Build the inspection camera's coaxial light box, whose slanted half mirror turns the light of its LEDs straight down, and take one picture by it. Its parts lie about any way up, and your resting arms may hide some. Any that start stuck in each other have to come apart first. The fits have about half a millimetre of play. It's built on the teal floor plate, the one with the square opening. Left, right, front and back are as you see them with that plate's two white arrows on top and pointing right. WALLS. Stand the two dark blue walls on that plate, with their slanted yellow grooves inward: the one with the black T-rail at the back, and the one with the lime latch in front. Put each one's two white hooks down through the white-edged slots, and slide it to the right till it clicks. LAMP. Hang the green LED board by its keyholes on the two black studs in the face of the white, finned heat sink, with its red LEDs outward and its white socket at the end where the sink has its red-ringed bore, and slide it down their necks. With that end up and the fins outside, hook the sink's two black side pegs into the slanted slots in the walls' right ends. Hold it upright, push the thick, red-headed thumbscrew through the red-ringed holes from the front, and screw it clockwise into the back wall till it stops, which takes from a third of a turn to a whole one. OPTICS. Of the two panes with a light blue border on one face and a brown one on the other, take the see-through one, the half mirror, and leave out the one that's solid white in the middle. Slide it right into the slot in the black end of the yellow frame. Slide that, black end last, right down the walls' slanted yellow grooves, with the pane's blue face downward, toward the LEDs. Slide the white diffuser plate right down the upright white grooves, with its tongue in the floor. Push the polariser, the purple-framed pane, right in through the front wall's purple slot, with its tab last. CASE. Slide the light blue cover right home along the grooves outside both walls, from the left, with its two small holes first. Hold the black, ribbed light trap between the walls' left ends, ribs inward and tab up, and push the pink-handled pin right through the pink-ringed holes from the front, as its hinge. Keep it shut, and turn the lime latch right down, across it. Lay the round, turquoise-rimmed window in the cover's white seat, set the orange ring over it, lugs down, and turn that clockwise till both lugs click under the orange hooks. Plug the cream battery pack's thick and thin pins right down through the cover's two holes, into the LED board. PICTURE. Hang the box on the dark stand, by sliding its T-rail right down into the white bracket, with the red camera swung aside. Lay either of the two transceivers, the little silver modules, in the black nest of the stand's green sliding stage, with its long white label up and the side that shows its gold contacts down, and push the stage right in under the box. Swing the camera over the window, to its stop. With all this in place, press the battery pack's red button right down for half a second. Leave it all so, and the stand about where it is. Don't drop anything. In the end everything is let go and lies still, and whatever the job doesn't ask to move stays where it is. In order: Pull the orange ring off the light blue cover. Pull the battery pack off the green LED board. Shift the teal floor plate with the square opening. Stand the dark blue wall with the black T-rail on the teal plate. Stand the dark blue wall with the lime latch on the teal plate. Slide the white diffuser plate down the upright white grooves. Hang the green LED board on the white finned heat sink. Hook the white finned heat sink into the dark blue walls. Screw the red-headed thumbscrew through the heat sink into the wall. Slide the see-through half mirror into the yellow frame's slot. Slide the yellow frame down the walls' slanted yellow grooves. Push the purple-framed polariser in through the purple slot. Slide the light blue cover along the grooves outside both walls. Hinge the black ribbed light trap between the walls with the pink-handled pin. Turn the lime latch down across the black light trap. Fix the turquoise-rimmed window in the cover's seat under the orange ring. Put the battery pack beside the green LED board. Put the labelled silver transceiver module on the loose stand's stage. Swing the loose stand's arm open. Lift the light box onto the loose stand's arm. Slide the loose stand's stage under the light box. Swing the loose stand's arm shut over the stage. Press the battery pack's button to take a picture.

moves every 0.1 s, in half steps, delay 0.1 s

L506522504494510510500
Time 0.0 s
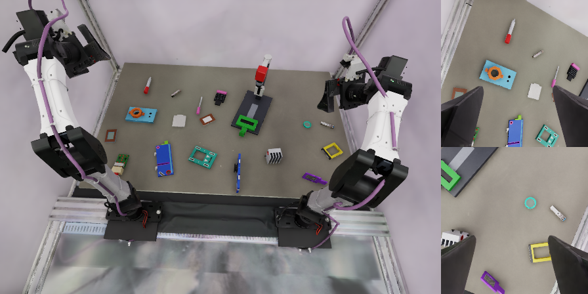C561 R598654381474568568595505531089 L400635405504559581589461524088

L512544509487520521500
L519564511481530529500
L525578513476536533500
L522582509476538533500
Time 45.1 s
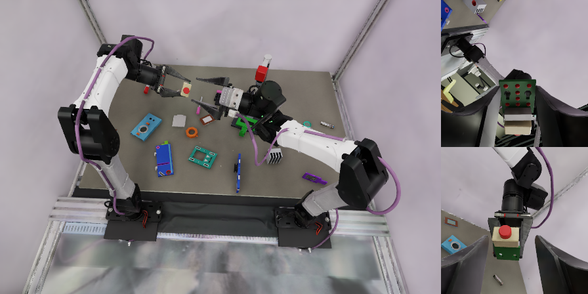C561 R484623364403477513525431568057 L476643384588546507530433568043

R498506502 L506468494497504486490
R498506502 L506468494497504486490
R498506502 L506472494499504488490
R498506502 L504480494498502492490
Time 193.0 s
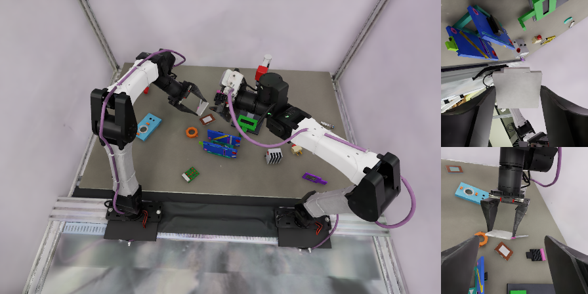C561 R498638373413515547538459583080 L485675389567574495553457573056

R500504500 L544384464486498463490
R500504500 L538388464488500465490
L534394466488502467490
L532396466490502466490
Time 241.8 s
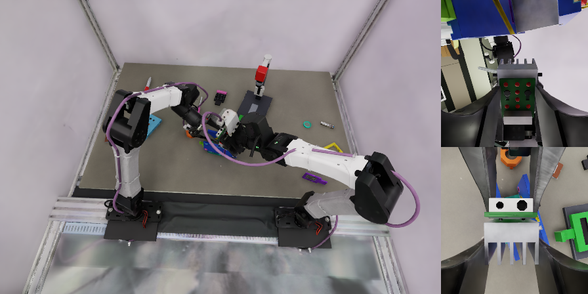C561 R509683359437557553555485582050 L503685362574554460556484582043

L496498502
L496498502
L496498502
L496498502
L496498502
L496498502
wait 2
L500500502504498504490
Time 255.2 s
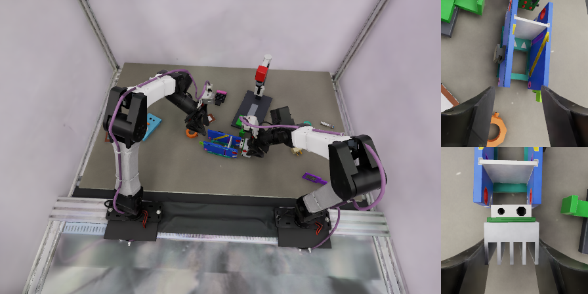C561 R531705362428567518526502597050 L491696380578555469480475405058

R500498496 L503508520531512479500
L501508516529510481500
L501506518527510481500
R500496504 L501502520523508483500
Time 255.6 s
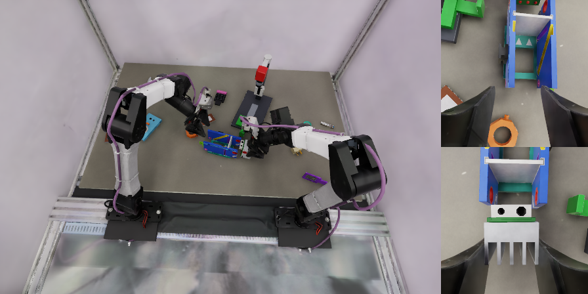C561 R531705361427567517525503597050 L491699380578554469473485405058

R500496504 L503496522519504485500
R500496504 L503494520513502487500
R500496504 L501492516509500488500
R500496504 L501490516508498490500
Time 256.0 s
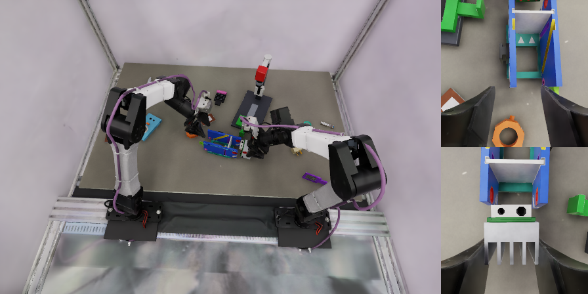C561 R531705361427567517525503597050 L491700381578554470470491405058

R500496504 L501490516506498490500
R500496504 L501490514506498490500
R500496504 L501490514506498492500
R500496504 L500494510504500494500
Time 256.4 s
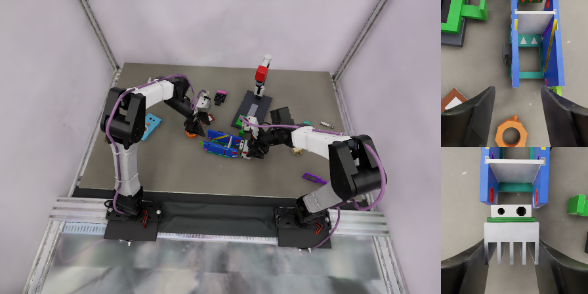C561 R531705361427567517525503597050 L491699382580552472471494405058

R500496504 L502496504
R500496504
R500498504
R500498504
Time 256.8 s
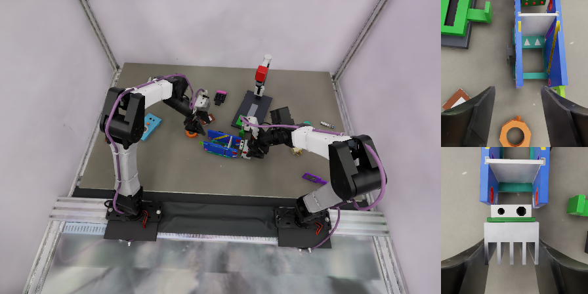C561 R531705361427567517525503597050 L491698383581551472470496405058

R500498504
R496498504 L508512496504498500472
R494498506 L514520491508498498472
R492498506 L514520489508498498479
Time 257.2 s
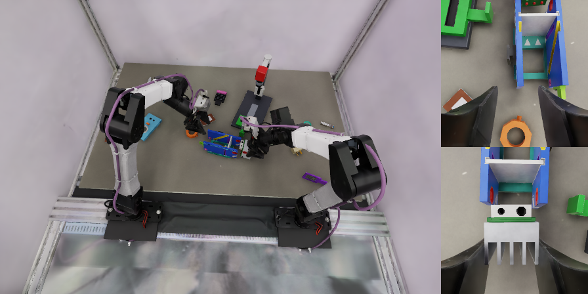C561 R531705361427567517525503597050 L491700382582551473471497404032

R490498506504498500490 L518518493
R488496509 L522512499
R488496511 L524514497
R491496512 L522514493
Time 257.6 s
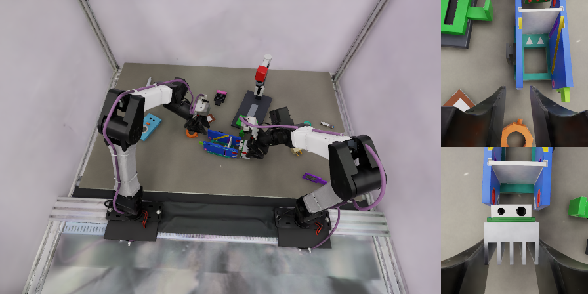C561 R530705360427567516524503597050 L492702382583551476471501404031

R489496515 L520516491
R489498515 L518520491
R487498515 L518522489
R491500514 L514518489496498504500
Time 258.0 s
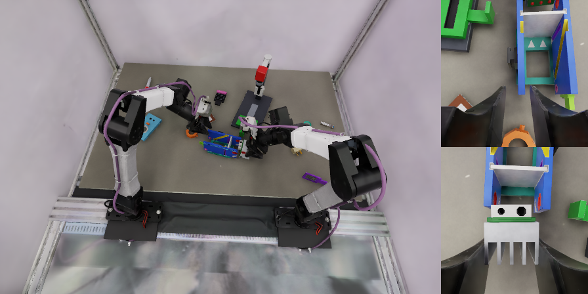C561 R529704361427566516523503597050 L494703382583550476471502404031

R493502516 L512516491494498504500
R495502516 L508514492494498504500
R495502514 L506512492496498504500
R495504514 L506512492496500504500
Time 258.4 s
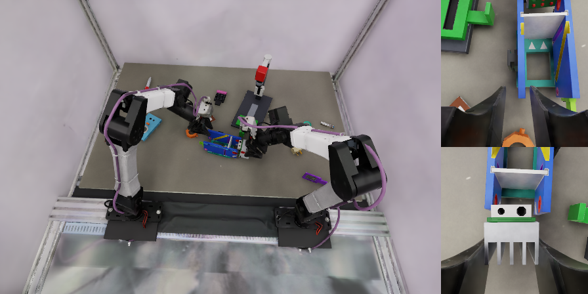C561 R528704361426566516523503597050 L495703382583550476472502404031

R497504512 L506512492496500504500
R498506510 L506510492
R500504506 L502510496
L500510498
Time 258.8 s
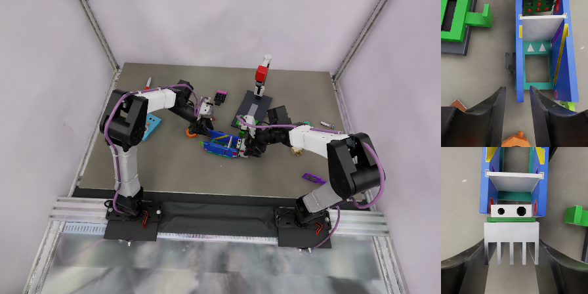C561 R528704362427566517524502597050 L496704381583550475471501404031

L496508500
L496508500
L496508500
L498506500
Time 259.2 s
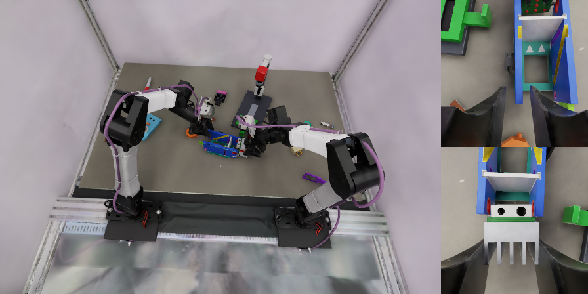C561 R528704363427566517525501597050 L496704381583551476472500404031

L498504502
hold
hold
R496500498 L500502500500500500470
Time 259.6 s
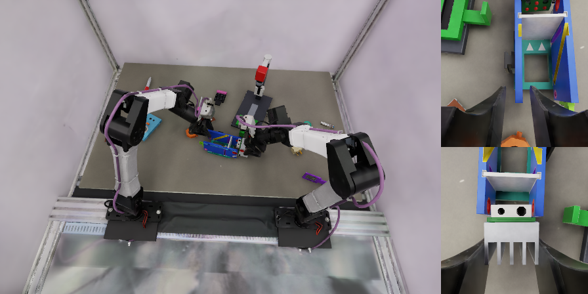C561 R528704363427566517525501597050 L496704381582551476472500404031

R492498498 L500502500500500500470
R494498498 L500502500498500500481
R496498502 L500502502500500500493
L500502502500500500493
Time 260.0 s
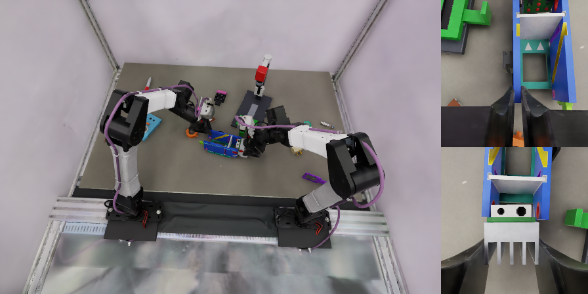C561 R527704362427566517524502597050 L496704381582551476472500404008

L500502500500500500493
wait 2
R500502504
R500502508
R500502510
R501500512
R502500508
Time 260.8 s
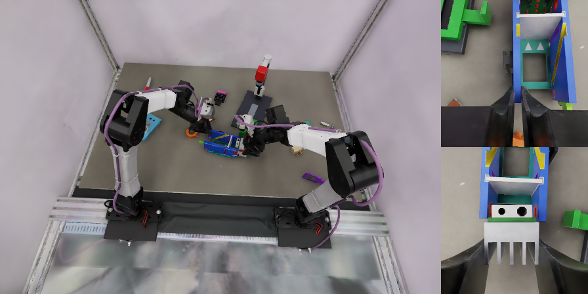C561 R527705363427567517524502597050 L496704381582551476472500404008

R502498506
R502498506
R502498506
R502496506
R502496504
R500498504
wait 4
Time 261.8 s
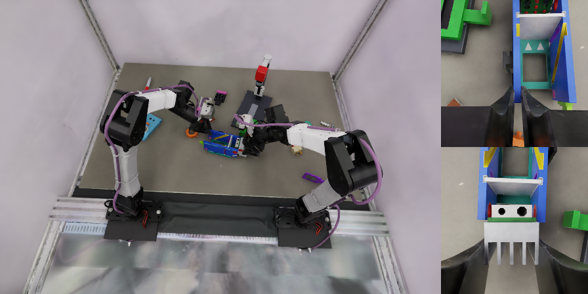C561 R527705364427567516524502597050 L496704381582551476472500404008

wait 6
R498498504
R498498506
R498498506
R496496504
R494496504
R492496502
R492496500502502500490
R490496500
R492496500502506500490
R494496502502506500490
R494496502502506500490
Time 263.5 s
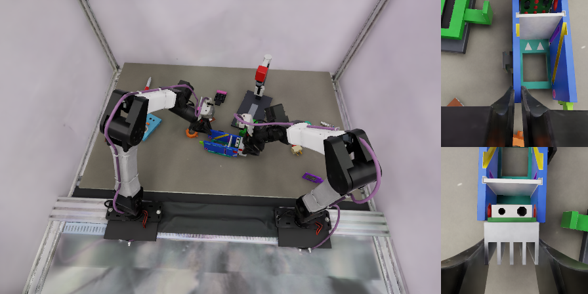C561 R526705364427567516525503597050 L496704381582551476472500404008

R494498502502506500490
R494498502
R494498502
R496498502
